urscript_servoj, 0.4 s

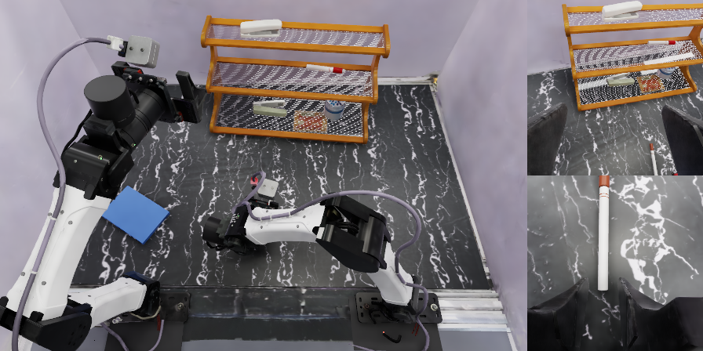R joints 73 120 82 -52 54 89, 229 22 35, 78 -26 -57, -30 -96 2, 31. L joints -21 64 84 -27 -1 -7, 324 176 428, 93 -34 -11, -33 -94 12, 92. Camera -189 4 946, 52 2 -86, 1 -100 -2
servoj([1.2684, 2.0989, 1.4375, -0.9156, 0.9508, 1.5553]) # right
rq_move(170) # right
servoj([-0.3660, 1.1157, 1.4643, -0.4641, -0.0175, -0.1300]) # left
rq_move(0) # left

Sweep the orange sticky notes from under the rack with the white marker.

servoj([1.2717, 2.1219, 1.4004, -0.8463, 0.9453, 1.5595]) # right
rq_move(173) # right
